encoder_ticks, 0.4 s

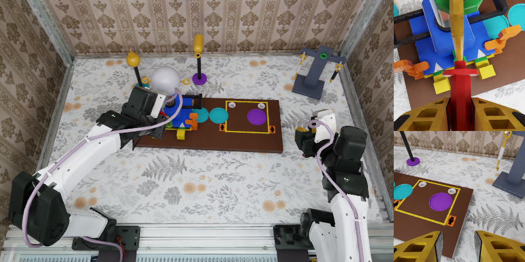R joints -11 36 29 -20 -24 -12, 267 -291 198, 87 23 -43, 25 -97 0, 28. L joints -28 77 59 -36 -5 -7, 317 148 163, 55 -20 -81, -34 -94 1, 16. Camera -171 2 959, 50 3 -87, 0 -100 -3
1918,2457,2376,1817,1773,1914,28,1727,2926,2724,1634,1990,1968,16

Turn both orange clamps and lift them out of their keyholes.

1918,2457,2376,1817,1773,1914,28,1660,2949,2746,1610,1890,1824,0
